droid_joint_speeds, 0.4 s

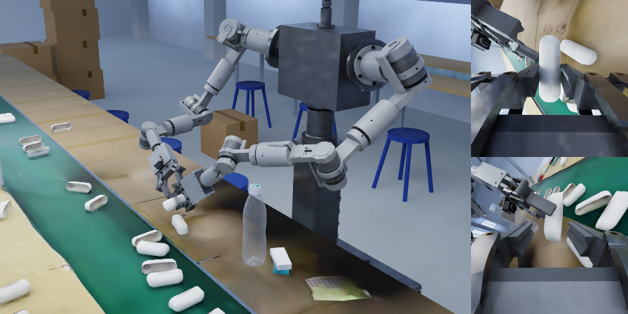R joints 116 -74 -88 -61 87 72 -33, 497 -130 147, 17 90 -41, 56 -43 -71, 56. L joints 32 82 -22 -57 -94 33 127, 522 -73 132, 7 -79 -61, -18 59 -79, 30. Camera 1328 1478 926, -53 -78 -34, -83 56 0

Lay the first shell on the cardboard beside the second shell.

[-0.13, 0.19, 0.12, -0.21, 0.08, 0.14, 0.12, 0.24, -0.20, 0.13, 0.35, 0.00, 0.22, 0.19, -1.68, 0.66]
